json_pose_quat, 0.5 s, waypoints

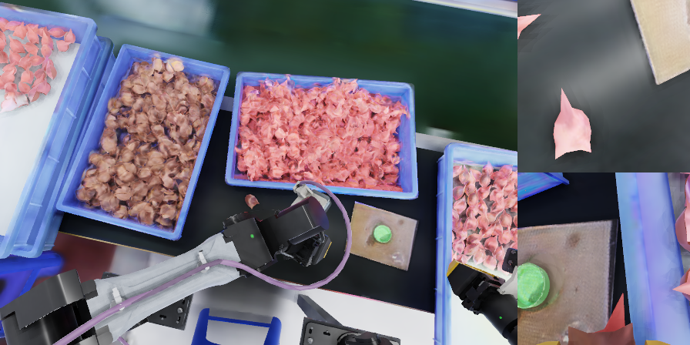R 207 -391 125, 62 27 -74, -4 -93 -37, 24. L 208 -95 95, 17 -52 -84, -35 -83 44, 49. Camera 150 1 772, 24 5 -97, 21 -98 0
{"right": {"position": [0.207, -0.391, 0.125], "rotation": [0.173, -0.928, 0.082, -0.319], "gripper": 0.024}, "left": {"position": [0.208, -0.095, 0.095], "rotation": [0.251, 0.947, -0.150, 0.132], "gripper": 0.049}}

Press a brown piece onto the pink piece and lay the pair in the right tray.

{"right": {"position": [0.173, -0.447, 0.090], "rotation": [0.097, -0.971, 0.022, -0.217], "gripper": 0.021}, "left": {"position": [0.196, -0.103, 0.063], "rotation": [0.081, 0.973, -0.193, 0.096], "gripper": 0.050}}
